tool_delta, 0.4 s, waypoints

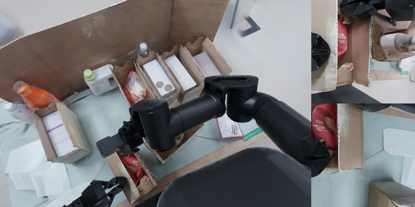R -124 769 94, -32 93 -21, -56 0 83, 0. L -120 752 -25, 59 71 39, 56 -1 -83, 0. Camera 921, 0 94 35, 100 0 0

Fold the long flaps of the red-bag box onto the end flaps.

R498499501500499499500 L499499509500500500500
